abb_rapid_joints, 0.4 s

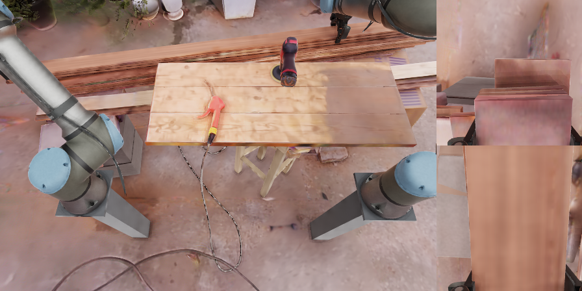R joints -79 -140 -70 -59 91 92, 773 -480 674, -1 0 -100, -99 -16 1, 76. L joints -40 -132 -85 -54 90 -49, 547 945 672, 0 0 -100, 99 16 0, 76. Camera -267 23 1595, 45 3 -89, 2 -100 -2
T_ROB_R: MoveAbsJ [-78.9,-140.3,-70.5,-59.2,91.4,91.8], vmax, fine, tool0;
T_ROB_R: g_MoveTo 76.1;
T_ROB_L: MoveAbsJ [-40.0,-132.3,-85.2,-54.1,89.5,-49.2], vmax, fine, tool0;
T_ROB_L: g_MoveTo 76.0;

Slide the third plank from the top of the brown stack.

T_ROB_R: MoveAbsJ [-77.1,-139.7,-71.4,-58.2,91.4,94.0], vmax, fine, tool0;
T_ROB_R: g_MoveTo 63.2;
T_ROB_L: MoveAbsJ [-39.2,-135.1,-80.3,-56.4,89.6,-47.9], vmax, fine, tool0;
T_ROB_L: g_MoveTo 63.6;
